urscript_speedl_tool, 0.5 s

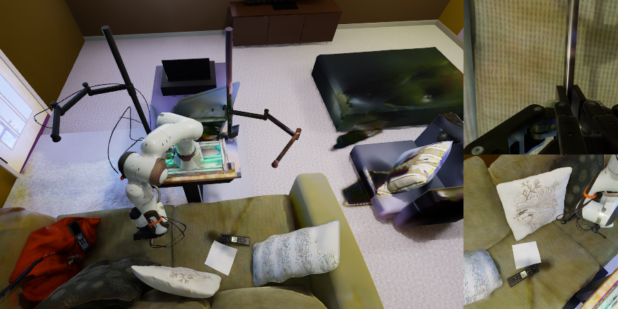R -516 1572 539, -3 99 10, -99 -1 -12, 9. Camera 1648, 0 81 58, 100 0 0

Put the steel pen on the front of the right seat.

speedl(in_tool([0.005, 0.017, 0.069, 0.00, 0.00, 0.00]), a=5)
rq_move(254)
